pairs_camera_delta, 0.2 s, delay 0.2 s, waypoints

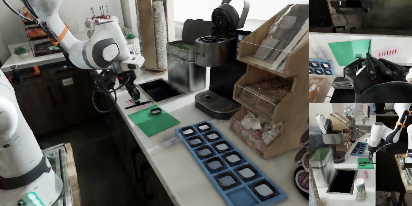R -74 -1 855, 28 79 54, -42 -41 81, 6. Camera 468, -9 -87 -49

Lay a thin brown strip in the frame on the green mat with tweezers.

position x=+12 y=+7 z=-15 rotation rx=+2.9 ry=+8.0 rz=-2.5 grip=-6
